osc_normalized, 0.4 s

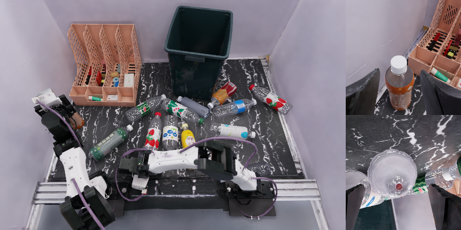R 152 125 55, 46 9 -88, 14 98 17, 85. L 289 479 263, 85 52 -1, 52 -85 0, 55. Camera -179 4 954, 51 1 -86, 0 -100 -2

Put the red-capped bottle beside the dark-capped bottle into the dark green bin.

[0.015, 0.008, -0.062, 0.000, 0.000, 0.000, -0.93, 0.000, 0.000, 0.000, 0.000, 0.000, 0.000, -0.26]
